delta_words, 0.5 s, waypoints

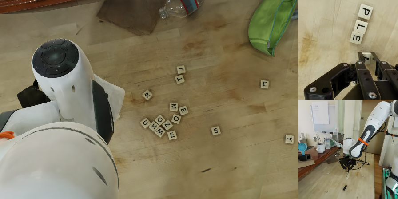R -134 869 207, 1 100 -3, -47 3 88, 17. Camera 893, 0 96 28, 100 0 0

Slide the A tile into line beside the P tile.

R left 64 up 10 near 34 tipaway 1 cw 7 close 17
